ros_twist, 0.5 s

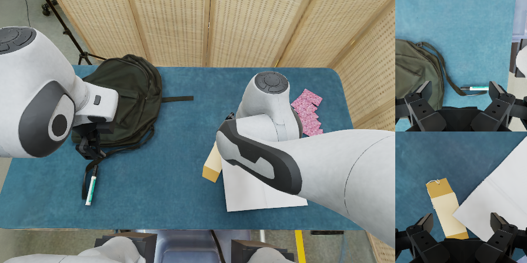R 408 -134 139, -1 0 -100, -63 -78 1, 85. L 324 259 292, -4 -2 -100, -100 -4 4, 85. Camera 132 7 835, 39 1 -92, 7 -100 2

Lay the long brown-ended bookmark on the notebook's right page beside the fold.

right_twist: {linear: {x: 0.030, y: 0.043, z: -0.097}, angular: {x: -0.01, y: -0.01, z: 0.30}}
right_gripper: {position: 0.085}
left_twist: {linear: {x: 0.000, y: 0.000, z: 0.000}, angular: {x: 0.00, y: 0.00, z: 0.00}}
left_gripper: {position: 0.085}
